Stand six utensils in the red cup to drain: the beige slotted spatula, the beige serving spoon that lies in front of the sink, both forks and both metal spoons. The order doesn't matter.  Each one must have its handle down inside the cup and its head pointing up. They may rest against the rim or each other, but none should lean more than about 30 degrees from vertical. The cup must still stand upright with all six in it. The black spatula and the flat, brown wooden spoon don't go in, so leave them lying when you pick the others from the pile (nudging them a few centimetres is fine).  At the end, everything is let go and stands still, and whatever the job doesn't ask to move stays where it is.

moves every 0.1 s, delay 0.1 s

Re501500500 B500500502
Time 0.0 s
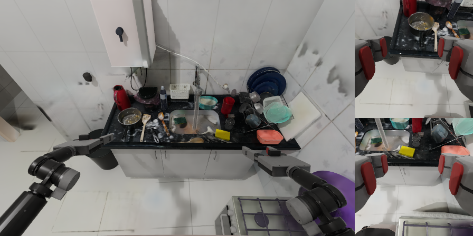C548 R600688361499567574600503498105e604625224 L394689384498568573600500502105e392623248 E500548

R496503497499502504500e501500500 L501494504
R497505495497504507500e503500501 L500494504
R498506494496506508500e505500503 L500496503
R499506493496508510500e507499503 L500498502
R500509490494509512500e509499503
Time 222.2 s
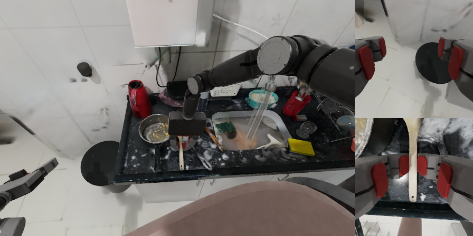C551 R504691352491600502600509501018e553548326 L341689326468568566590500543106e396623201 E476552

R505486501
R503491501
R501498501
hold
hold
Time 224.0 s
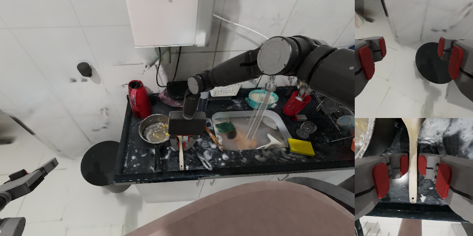C551 R504692353491600502600509501025e553549326 L341689326468568566590500543106e396623201 E476552

hold
R500500500500500500493
R500500500500500500494
R500500500500500500496
hold
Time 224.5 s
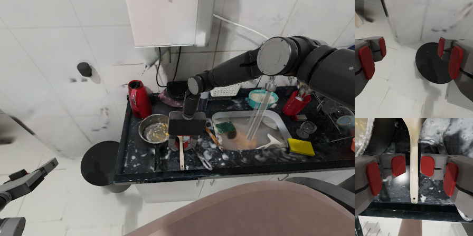C551 R504692353491600502600509501013e553549326 L341689326468568566590500543106e396623201 E476552

R500501500
R500501500500500500505
hold
hold
hold
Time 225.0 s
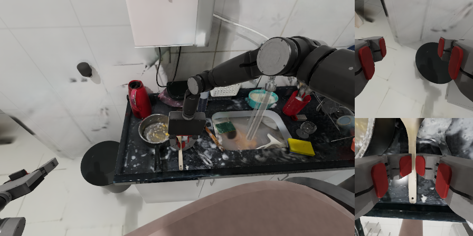C551 R504692353491600502600509500011e553549326 L341689326468568566590500543106e396623201 E476552

hold
R500500500500500500510
R500500500500500500510
R500500500500500500515
R500501500500500500512
R500501500500499500508
R500502499500499500506
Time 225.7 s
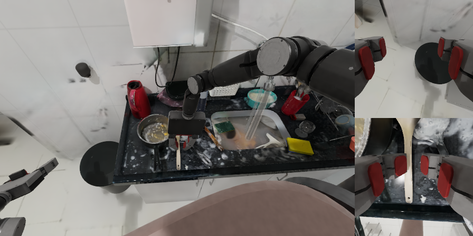C551 R504691354490599503600510500028e553549326 L341689327468568566590500543106e396623201 E476552

R500500500500500500500 B500500500
R500500500 B500500500
R500504496
hold
hold
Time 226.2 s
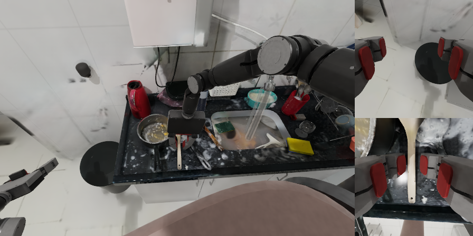C551 R503691354490599504599510500032e553549326 L341689326468568566590500543106e396623201 E476552

hold
hold
hold
hold
hold
hold
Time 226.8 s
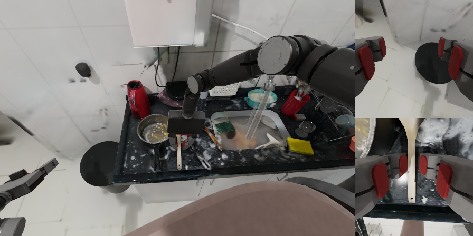C551 R503691354490599504599510500029e553549326 L341689326468568566590500543106e396623201 E476552

hold
hold
hold
hold
hold
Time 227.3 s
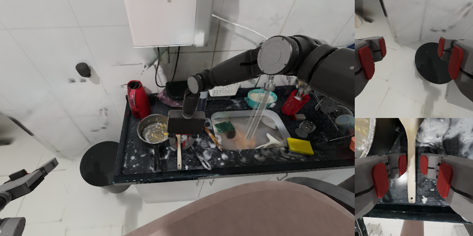C551 R503691354490599504599510500032e553549326 L341689326468568566590500543106e396623201 E476552

R499499499
R499499497499500499500
R498500497
R497501498
R498501498
R499502499
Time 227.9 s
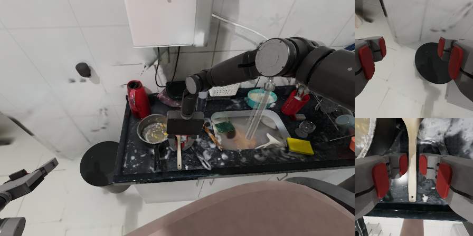C551 R502691353491600503600509500029e552550326 L341689326468568566590500543106e396623201 E476552

R500503500
R500503500
hold
R500501500
R500501500
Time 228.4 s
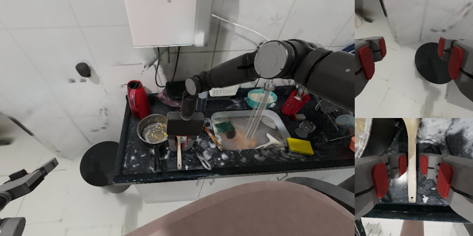C551 R502692353491600503600509500033e551551325 L341689326468568566590500543106e396623201 E476552

hold
hold
hold
hold
hold
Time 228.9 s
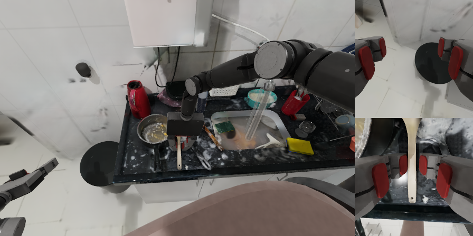C551 R502693353491600503600509500029e551551326 L341689326468568566590500543106e396623201 E476552

hold
hold
hold
hold
hold
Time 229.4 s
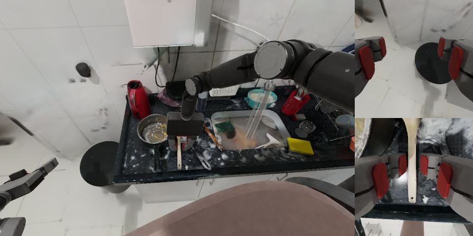C551 R502693353491600503600509500033e551551326 L341689326468568566590500543106e396623201 E476552

hold
R500501500500500500494
R500501500500500500495
R500501500500500500496
hold
R500501500500500500496
